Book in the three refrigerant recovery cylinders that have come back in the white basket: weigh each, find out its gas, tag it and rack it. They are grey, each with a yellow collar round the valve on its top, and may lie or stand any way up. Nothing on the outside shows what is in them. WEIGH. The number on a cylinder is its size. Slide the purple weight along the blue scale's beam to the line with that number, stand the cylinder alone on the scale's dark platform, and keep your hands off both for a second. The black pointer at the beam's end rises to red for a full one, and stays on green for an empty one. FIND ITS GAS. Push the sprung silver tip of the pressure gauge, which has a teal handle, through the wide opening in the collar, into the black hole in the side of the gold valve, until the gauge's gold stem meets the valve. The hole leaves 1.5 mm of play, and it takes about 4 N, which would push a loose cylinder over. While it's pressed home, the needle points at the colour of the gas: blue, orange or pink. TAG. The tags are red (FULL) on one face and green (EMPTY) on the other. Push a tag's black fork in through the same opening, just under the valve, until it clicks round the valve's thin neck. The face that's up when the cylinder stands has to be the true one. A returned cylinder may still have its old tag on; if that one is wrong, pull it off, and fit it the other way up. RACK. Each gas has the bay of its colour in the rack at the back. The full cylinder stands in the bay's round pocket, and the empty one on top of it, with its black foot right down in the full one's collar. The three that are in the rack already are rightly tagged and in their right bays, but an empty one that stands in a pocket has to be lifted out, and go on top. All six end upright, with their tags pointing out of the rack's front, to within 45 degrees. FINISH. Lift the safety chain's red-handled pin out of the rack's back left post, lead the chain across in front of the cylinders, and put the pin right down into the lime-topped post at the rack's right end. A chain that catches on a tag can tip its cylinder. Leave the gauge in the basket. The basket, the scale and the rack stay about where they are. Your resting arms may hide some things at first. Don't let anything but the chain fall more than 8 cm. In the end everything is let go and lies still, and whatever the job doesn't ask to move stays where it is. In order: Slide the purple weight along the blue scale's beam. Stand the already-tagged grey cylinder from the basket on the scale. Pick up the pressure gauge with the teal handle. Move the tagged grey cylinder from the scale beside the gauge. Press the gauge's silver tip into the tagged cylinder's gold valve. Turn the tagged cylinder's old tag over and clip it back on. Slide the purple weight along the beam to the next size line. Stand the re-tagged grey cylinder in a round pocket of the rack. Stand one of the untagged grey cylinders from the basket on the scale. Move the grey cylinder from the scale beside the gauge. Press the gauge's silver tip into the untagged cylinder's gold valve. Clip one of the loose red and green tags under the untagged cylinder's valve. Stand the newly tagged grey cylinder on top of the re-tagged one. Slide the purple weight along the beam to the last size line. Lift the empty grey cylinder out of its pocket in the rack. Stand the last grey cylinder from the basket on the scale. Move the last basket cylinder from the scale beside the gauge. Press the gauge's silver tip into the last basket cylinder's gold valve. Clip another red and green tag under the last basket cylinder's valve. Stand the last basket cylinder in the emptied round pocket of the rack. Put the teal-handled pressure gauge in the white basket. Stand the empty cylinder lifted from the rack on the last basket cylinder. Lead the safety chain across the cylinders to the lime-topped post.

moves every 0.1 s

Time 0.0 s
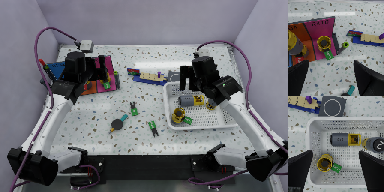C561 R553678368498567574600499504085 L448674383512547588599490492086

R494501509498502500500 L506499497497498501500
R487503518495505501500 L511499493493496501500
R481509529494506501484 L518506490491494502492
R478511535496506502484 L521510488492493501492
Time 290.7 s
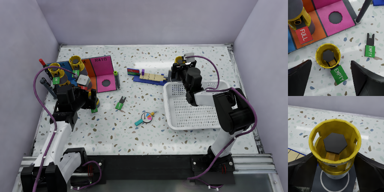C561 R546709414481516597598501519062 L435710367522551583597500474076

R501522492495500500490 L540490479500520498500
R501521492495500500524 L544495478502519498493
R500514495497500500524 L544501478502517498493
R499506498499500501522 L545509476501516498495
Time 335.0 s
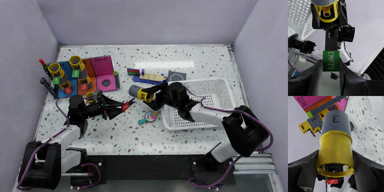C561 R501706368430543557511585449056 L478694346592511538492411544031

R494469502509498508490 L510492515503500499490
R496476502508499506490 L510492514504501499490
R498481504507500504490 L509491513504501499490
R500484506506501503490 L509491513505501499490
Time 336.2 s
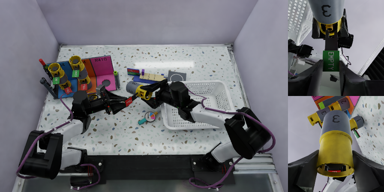C561 R499699368426534558506589455056 L482692351591510539491410542031

L501502499
L501502498
L501501498
hold
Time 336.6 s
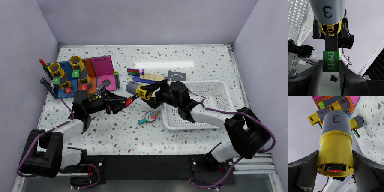C561 R499699368426534558506589455056 L482693351592510539492410542031

hold
hold
hold
hold
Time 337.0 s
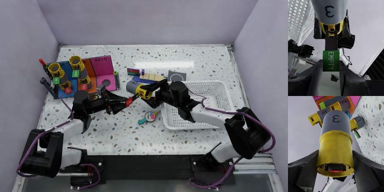C561 R499699368426534559506589456056 L482693351592510539492410542031

hold
R500502500
R501502500
R500502500
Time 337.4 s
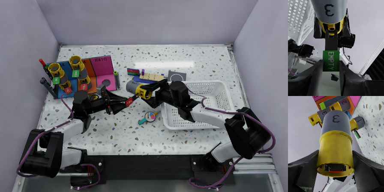C561 R499699368427534559506589455056 L482692351592510538492409541031

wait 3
L500501502
L500501503
L499501505499499500490
L498499507
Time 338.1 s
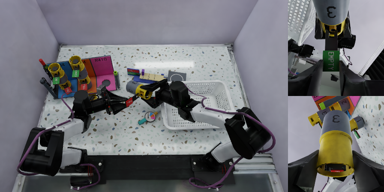C561 R499699368427534559506589455056 L482693351592510538493410543031

L501498508499500500490
L504498510
L505498510498501500490
L507499510
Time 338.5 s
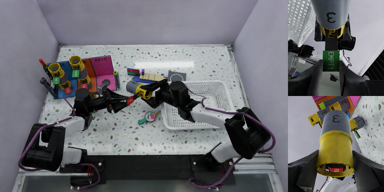C561 R499699368427534559506589455056 L483694354592511537493410544031

L506499509498501500490
L505499509
L502500510
L501500510498500500490
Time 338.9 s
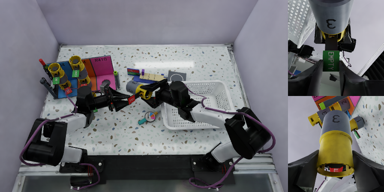C561 R499699368427534559506589455056 L485694356593512535494411546031

L502500510
L504499510
L504499509
L505500510
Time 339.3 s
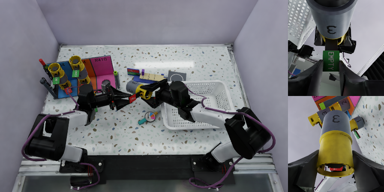C561 R499699368427534559506589455056 L486695357593513533495412547031

L505500511
L505500513
L504500512
L504500512
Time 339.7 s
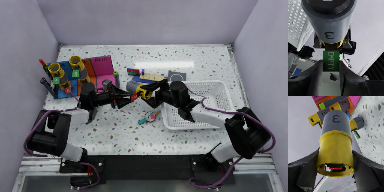C561 R499699368427534559506589455056 L487695359594512533495411546031

L505501511498497500490
L506502513498497500490
R499500498 L506502512498497500490
R498499497 L504501510498497500490
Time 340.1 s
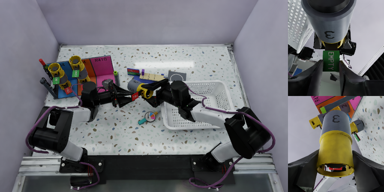C561 R500699370429535561505589455056 L489696360594512532495411545031

R497499495 L502500507498497500490
R496498494 L502500506498497500490
R496498495 L501500507498497500490
R496498495 L501500507498497500490
R497498495 L501500506498497500490
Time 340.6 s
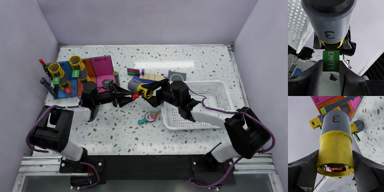C561 R500700370429535561505589455056 L489696361594512532495411546031

R497499495 L501500505498497500490
R497499495 L500500505
R497499495 L499500504
R499499498 L498500503
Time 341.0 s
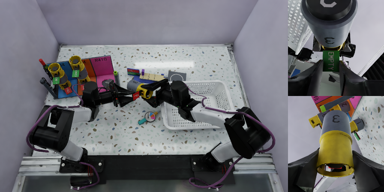C561 R500699369428535560506589455056 L490696361594512533495412547031

R499500498 L498500503
R499499498 L498499503
L498500503
R499499498 L498500503
L499499502
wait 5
L500500501500500501519
L500500501500500501519
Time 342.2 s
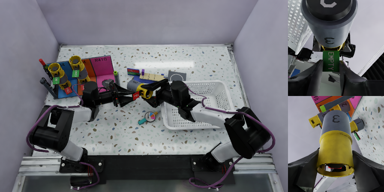C561 R500699369428535560506589455056 L490696361594512533495412547032

L499500501500500500517
R505500506 L500502494
R510501512501506499490 L500503492500503500500
R510501512501506499490 L501503492500503500500
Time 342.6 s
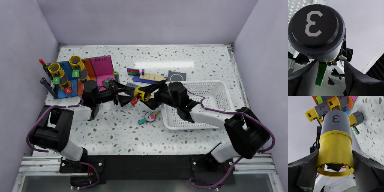C561 R497699366424534555507589455056 L490695364592512536494412547049

R508501510501505499490 L500503493
R508501510501505499490 L491501488500502500513
R507501508501505499490 L483499484500502500513
R505501506501504499490 L474496476500502500517
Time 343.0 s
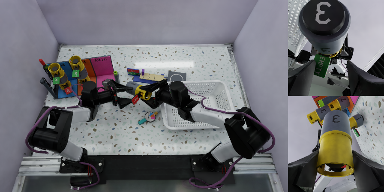C561 R498699367425534557507589455056 L487696362592513537493412548062

R503501504 L469491472501503500508
R504499504498501496490 L475492471504503503506
R506497505496500493490 L482496472506504506500
R507495506493499489490 L489502474509504510500
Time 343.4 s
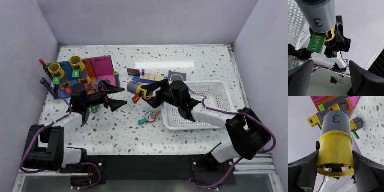C561 R500699369428537559508588454056 L479690357591512540494409540069

R506493506492498487490 L490507476511504513500
R505495503490496485490 L492510480513503516500
R505501499487495483490 L494509482515502518500
R506508495484495481490 L498508487517503519500
